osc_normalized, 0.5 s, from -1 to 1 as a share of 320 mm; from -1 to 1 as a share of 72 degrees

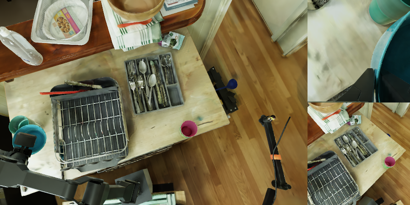R 272 330 227, 41 20 -89, 78 -59 23, 2. Camera 62 -118 1086, 27 -10 -96, -33 -94 0

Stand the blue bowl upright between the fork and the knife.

[-0.134, 0.188, -0.507, -0.107, 0.088, 0.064, 1.00]
